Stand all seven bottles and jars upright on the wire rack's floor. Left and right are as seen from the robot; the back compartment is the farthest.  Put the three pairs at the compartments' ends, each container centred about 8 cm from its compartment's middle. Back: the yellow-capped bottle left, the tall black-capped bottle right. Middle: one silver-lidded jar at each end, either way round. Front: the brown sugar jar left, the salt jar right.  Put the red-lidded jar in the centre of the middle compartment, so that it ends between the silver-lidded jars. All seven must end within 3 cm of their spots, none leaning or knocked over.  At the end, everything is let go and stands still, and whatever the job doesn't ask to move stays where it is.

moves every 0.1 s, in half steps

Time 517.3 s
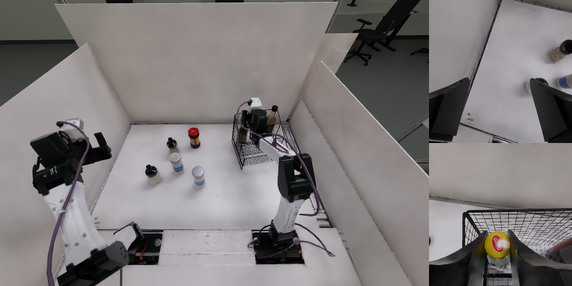C550 R539654426481520596598500519031 L381627351476547585596500527092

R501514503
R501510505
R501512503
R501512503
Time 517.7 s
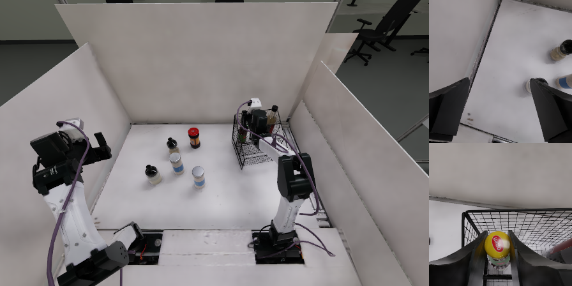C550 R539655427481519596598500519031 L381627351476547585596500527092

R502510501
R500504500
hold
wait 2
R503500499500500500521
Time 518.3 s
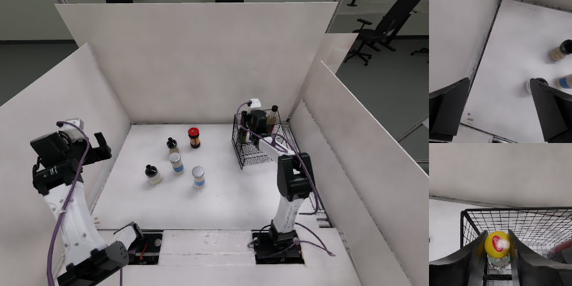C550 R538656427481520596598500519031 L381627351476547585596500527092

R501500498500500500521
R501500498500500500520
R500514496494500499500
R502526492488500497500
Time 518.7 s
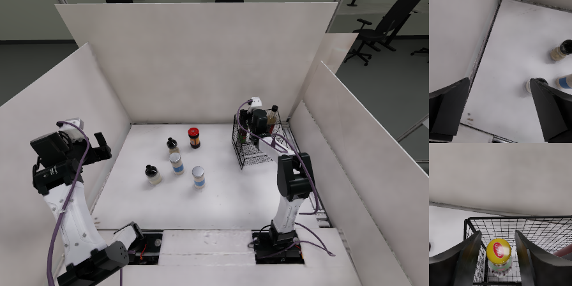C550 R538652428481514597598500519051 L381627351476547585596500527092

R502530492486500496500
R502528492486500496500
R505510473488500497500
R508486456492500498500
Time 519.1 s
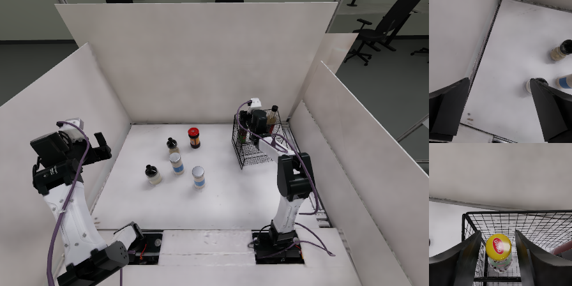C550 R538654427481518596598500519051 L381627351476547585596500527092

R503458438494500499500
R495438427
R484450446496500500500
R471480463490498496500
